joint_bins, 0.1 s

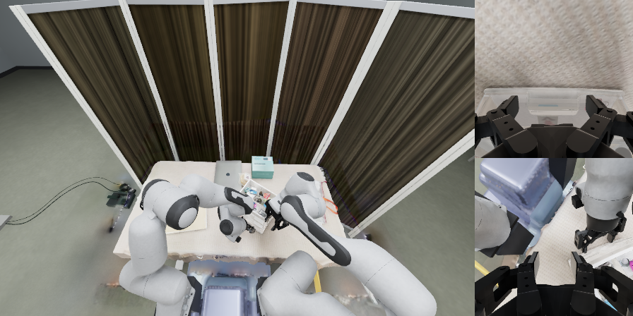R joints 40 -63 -45 -161 -18 100 -144, 247 -220 273, -19 32 -93, 85 52 0, 41. L joints -14 24 -25 -136 139 168 -1, 344 -114 36, 41 -33 -85, 60 80 -2, 85. Camera -118 -63 1147, 68 1 -74, 1 -100 0

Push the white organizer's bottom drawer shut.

128 128 128 128 128 128 128 123 130 123 125 122 131 127 124 255
